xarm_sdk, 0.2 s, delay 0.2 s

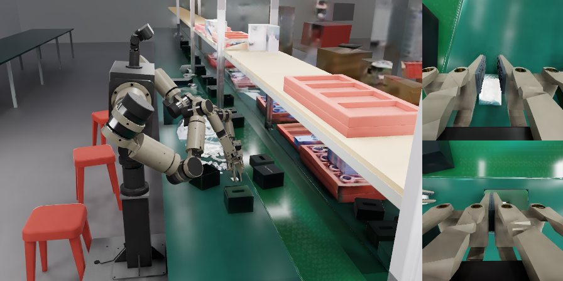R 431 -238 157, 44 0 -90, 0 -100 0, 0. L 464 -44 21, 10 -46 -88, -98 -21 0, 16. Camera 93 -1769 858, 13 93 -34, 99 -14 0
right.set_servo_cartesian([430.9, -237.7, 157.2, -179.8, -26.1, 0.0])
right.set_gripper_position(0)
left.set_servo_cartesian([464.1, -43.6, 21.0, 179.9, -27.8, -78.0])
left.set_gripper_position(181)

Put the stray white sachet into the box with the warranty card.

right.set_servo_cartesian([430.9, -237.7, 157.3, -179.9, -26.1, 0.0])
right.set_gripper_position(4)
left.set_servo_cartesian([464.2, -43.2, 18.2, 179.9, -27.8, -78.0])
left.set_gripper_position(175)
